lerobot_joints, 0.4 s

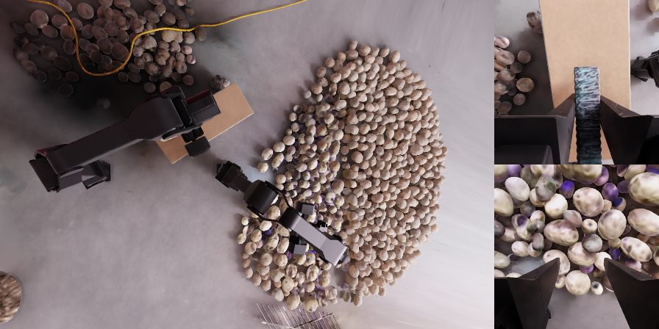R joints -127 98 86 -78 0 -26, -186 -478 139, 0 0 -100, -98 18 0, 55. L joints -64 103 107 -82 -1 -1, 165 -99 213, 12 -17 -98, -88 -47 -2, 19. Camera 70 -123 861, -4 -23 -97, 1 -97 23
{"right_j1.pos": -126.9, "right_j2.pos": 98.5, "right_j3.pos": 86.3, "right_j4.pos": -77.7, "right_j5.pos": -0.1, "right_j6.pos": -26.5, "right_grip.pos": 64, "left_j1.pos": -64.1, "left_j2.pos": 102.9, "left_j3.pos": 107.1, "left_j4.pos": -82.3, "left_j5.pos": -1.4, "left_j6.pos": -1.5, "left_grip.pos": 22}

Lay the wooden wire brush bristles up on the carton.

{"right_j1.pos": -126.9, "right_j2.pos": 98.5, "right_j3.pos": 86.3, "right_j4.pos": -77.7, "right_j5.pos": -0.1, "right_j6.pos": -26.5, "right_grip.pos": 65, "left_j1.pos": -65.2, "left_j2.pos": 105.3, "left_j3.pos": 109.2, "left_j4.pos": -82.3, "left_j5.pos": -1.5, "left_j6.pos": -7.7, "left_grip.pos": 0}
